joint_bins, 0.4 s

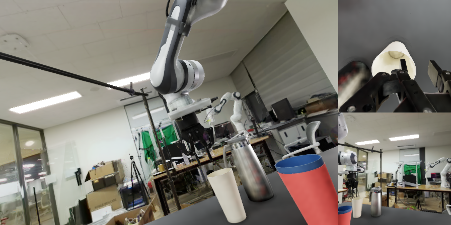R joints 18 33 12 -96 -10 125 33, 588 309 208, -2 -8 -100, -1 100 -8, 36. Camera 18 389 272, 98 -4 21, 3 -95 -32

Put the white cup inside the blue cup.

130 137 127 143 127 121 128 104
